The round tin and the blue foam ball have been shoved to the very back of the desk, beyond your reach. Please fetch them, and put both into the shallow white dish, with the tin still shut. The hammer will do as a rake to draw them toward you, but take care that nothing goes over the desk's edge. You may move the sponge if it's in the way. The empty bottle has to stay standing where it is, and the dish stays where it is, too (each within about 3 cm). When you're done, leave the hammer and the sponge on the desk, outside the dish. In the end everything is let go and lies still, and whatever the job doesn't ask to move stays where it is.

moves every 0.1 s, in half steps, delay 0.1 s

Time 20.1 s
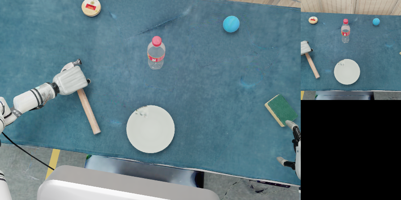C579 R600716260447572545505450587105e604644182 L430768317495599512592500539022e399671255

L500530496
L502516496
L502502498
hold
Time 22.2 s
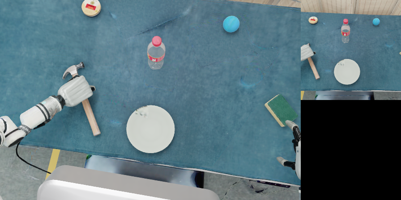C579 R600716260447572545505450587105e604644182 L434763310486595528591501542040e391663252

L531504434511488505500
L520504447517488510500
L543512415519484508500
L528506443519486508500
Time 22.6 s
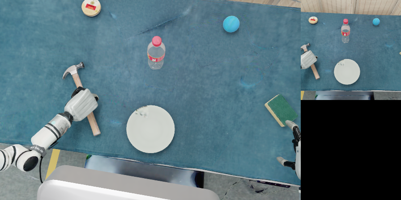C579 R600716260447572545505450587105e604644182 L436761300469584545587505550040e386672242

L545512414519484506500
L542504407539480522500
L562518376536478516500
L560512387540478518500
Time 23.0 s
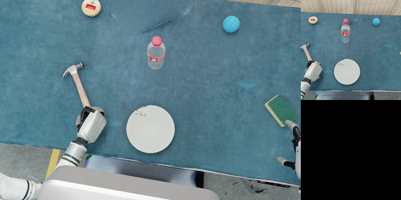C579 R600716260447572545505450587105e604644182 L442761285455568558581503559040e391690231

L539510431521486508500
L525506473502496498500
L504500498
L504502498e499502488
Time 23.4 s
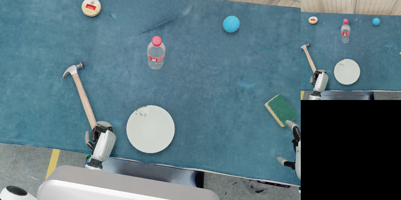C579 R600716260447572545505450587105e604644182 L448762274446557562576500565040e403705217

L504502498e499502488
L504504498
L504502500
hold
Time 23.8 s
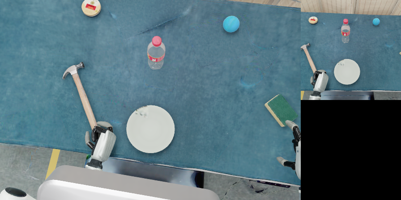C579 R600716260447572545505450587105e604644182 L448763274446557562576500565040e403705216

hold
hold
hold
hold
